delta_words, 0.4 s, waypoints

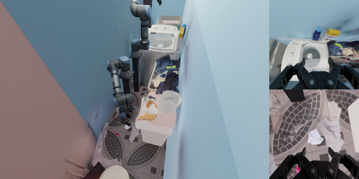R -179 1619 832, 7 99 9, 89 -2 -45, 87. L 329 395 1897, 45 88 -14, -27 -1 -96, 88. Camera 1738, -3 73 69, 100 4 0

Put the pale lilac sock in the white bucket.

R right 4 down 26 away 29 tipnear 2 ccw 1 open 1
